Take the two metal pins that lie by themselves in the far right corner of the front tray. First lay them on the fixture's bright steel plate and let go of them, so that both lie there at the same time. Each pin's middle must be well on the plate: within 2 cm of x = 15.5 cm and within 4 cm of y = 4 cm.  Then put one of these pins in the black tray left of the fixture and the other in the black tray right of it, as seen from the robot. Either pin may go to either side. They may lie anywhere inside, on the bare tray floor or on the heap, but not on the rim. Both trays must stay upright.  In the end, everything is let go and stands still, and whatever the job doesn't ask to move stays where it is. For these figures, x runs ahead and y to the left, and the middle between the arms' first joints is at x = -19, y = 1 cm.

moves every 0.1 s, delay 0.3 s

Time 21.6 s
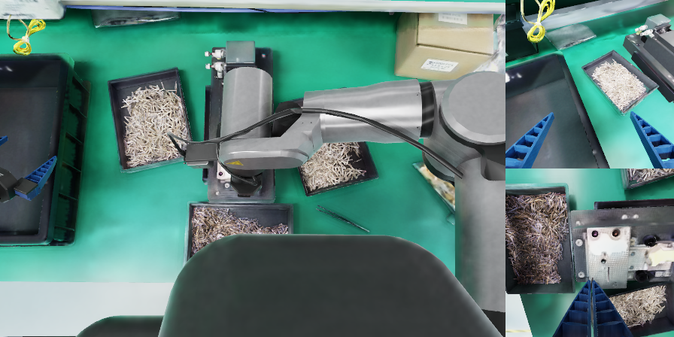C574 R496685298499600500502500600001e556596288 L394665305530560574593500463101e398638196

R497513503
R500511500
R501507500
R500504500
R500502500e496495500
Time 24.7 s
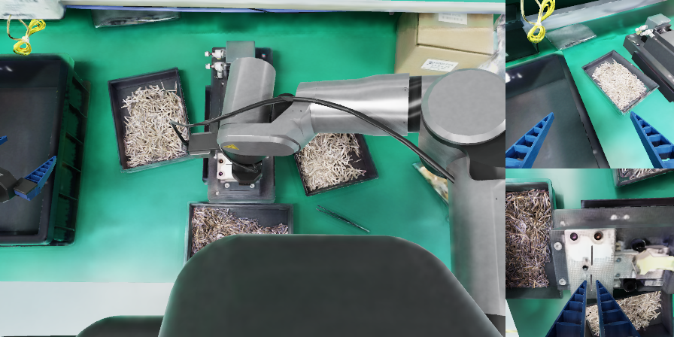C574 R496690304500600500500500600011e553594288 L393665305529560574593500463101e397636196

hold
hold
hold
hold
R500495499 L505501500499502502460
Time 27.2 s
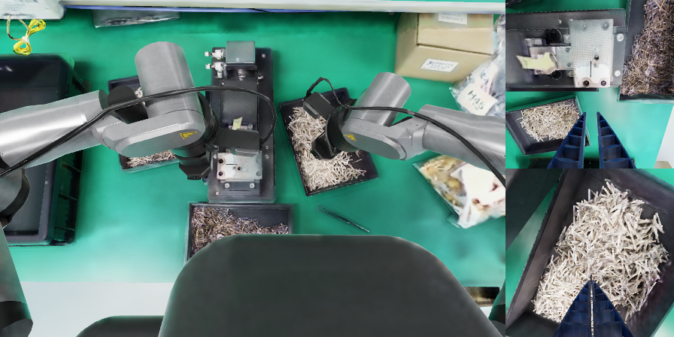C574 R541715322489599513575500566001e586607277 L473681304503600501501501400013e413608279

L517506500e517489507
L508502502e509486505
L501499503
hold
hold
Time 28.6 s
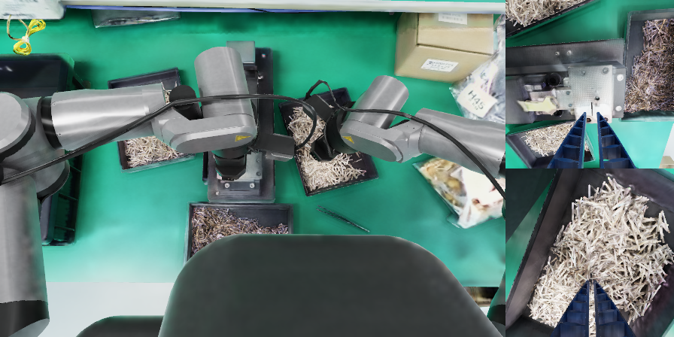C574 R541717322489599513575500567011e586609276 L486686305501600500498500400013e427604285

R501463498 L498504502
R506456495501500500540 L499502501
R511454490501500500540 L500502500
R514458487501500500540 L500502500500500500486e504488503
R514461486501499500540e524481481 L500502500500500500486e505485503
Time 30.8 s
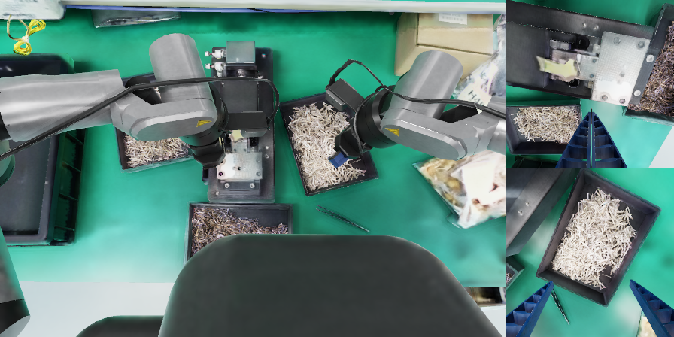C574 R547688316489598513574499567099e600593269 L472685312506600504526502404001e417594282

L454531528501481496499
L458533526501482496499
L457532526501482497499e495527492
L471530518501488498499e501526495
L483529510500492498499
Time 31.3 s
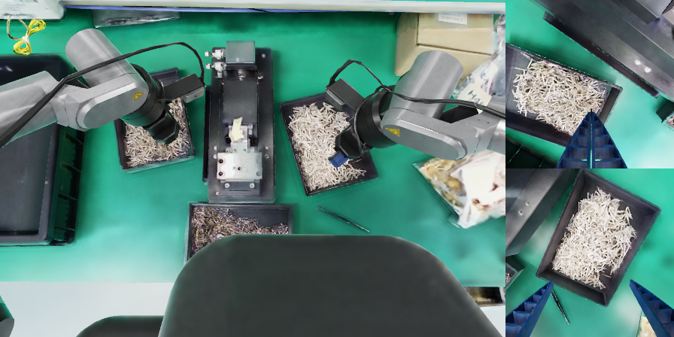C574 R548688316489598513574499567099e600593269 L450694325511599510559502419001e405598276

L494527505500496498499
L497528502
L501524500
L501520499
L501511499
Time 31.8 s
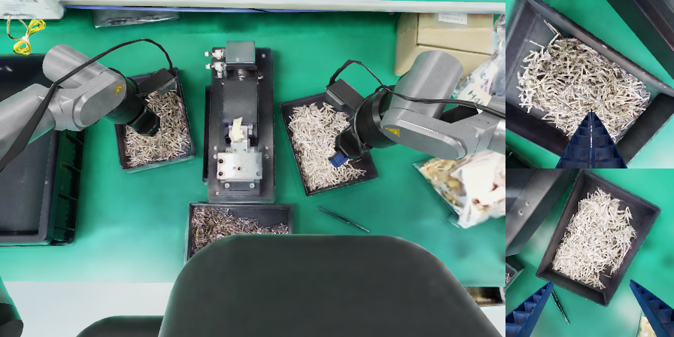C574 R548688316489598513574499567099e600593269 L436709334511598513574501432001e405609274

L501505498
L501500500
hold
L500500500500500500519
L500500500500500500519
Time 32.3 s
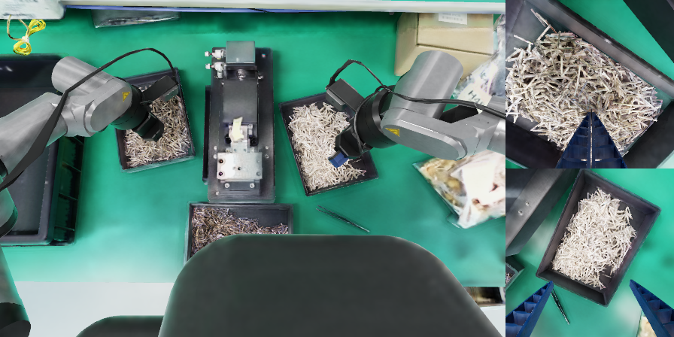C574 R548688316489598513574499567099e600593269 L436717333512598513574500433001e408614274

L501500500500500500514
hold
hold
hold
hold
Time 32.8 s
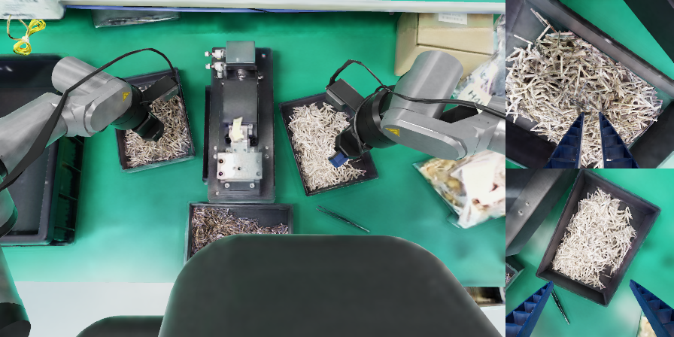C574 R548688316489598513574499567099e600593269 L436717333512598513574500433018e408614274

L500494500
L500488500
L497474500
L497463499
L492456496501500500540
L489455490500500500540
L484458487500500500540
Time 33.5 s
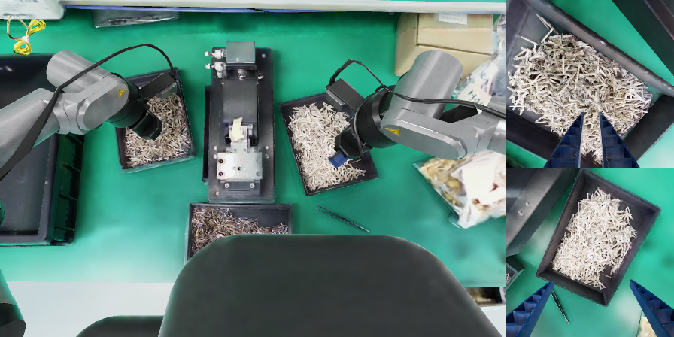C574 R548688316489598513574499567099e600593269 L436710333512598513574500433019e405609273

L485461487501500500540
L488473490500500500536e483487485
L493482494500500500520e490495490
L497493497500500500506
L497497499
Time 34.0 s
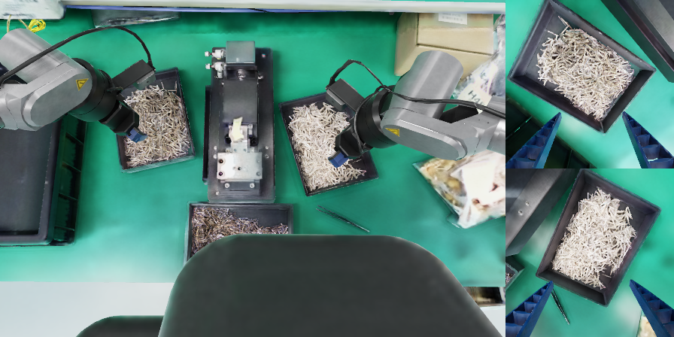C574 R548688316489598513574499567099e600593269 L430690327512598513574500433087e394597267

hold
hold
hold
hold
hold
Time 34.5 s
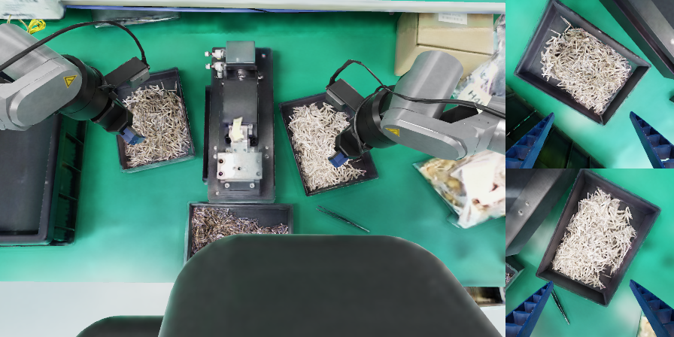C574 R548688316489598513574499567099e600593269 L429687326512598513574500433100e392595265

hold
hold
hold
hold
hold
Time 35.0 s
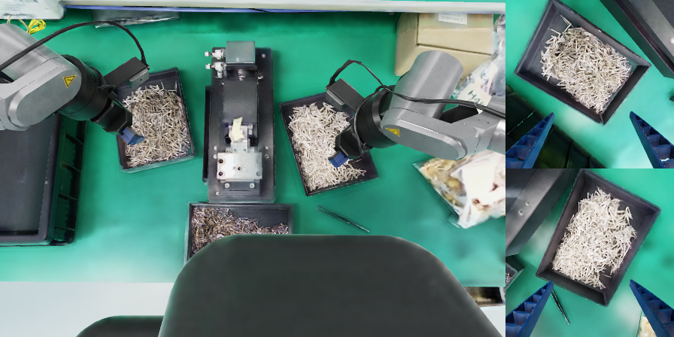C574 R547688316489598513574499567099e600593269 L429687326512598513574500433100e392595265

hold
hold
hold
hold
hold
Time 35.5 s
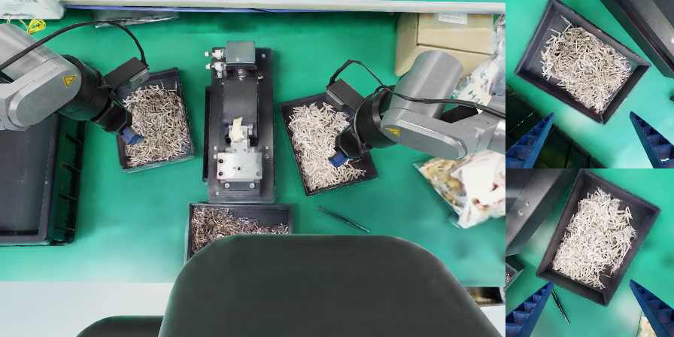C574 R547688316489598513574499567099e600593269 L429687326512598513574500433100e392595265

done
